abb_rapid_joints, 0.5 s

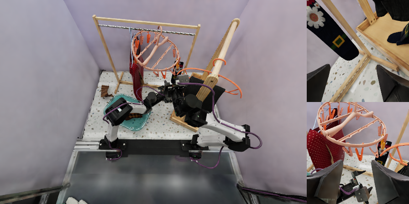R joints 69 63 73 5 58 -14, 240 -85 479, 97 18 13, 18 -98 1, 51. L joints -48 114 60 57 5 33, 380 -115 189, 59 -80 4, -67 -52 -54, 86. Camera -169 8 973, 49 0 -87, 1 -100 1
T_ROB_R: MoveAbsJ [69.5,62.7,73.2,4.9,58.5,-13.7], vmax, fine, tool0;
T_ROB_R: g_MoveTo 51.4;
T_ROB_L: MoveAbsJ [-48.4,114.3,59.9,56.9,5.3,32.8], vmax, fine, tool0;
T_ROB_L: g_MoveTo 86.1;

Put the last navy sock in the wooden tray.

T_ROB_R: g_MoveTo 51.5;
T_ROB_L: MoveAbsJ [-52.6,127.1,77.2,57.9,-20.9,17.8], vmax, fine, tool0;
T_ROB_L: g_MoveTo 86.8;
